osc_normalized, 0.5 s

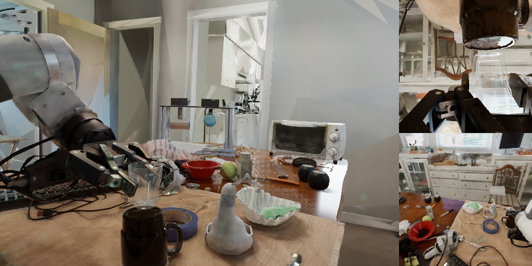R 365 -32 143, 26 -87 -41, 96 28 1, 47. Camera 159 -368 262, 69 72 -10, 73 -69 4

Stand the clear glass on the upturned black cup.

[0.002, 0.001, -0.023, 0.000, 0.000, 0.000, 0.82]
